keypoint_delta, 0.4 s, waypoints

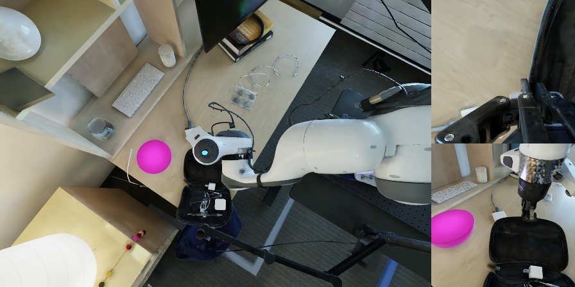R -10 904 189, 2 98 21, -4 21 -98, 9. Camera 967, 1 97 23, 100 -1 0

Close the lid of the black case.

R504473469503479544504484564
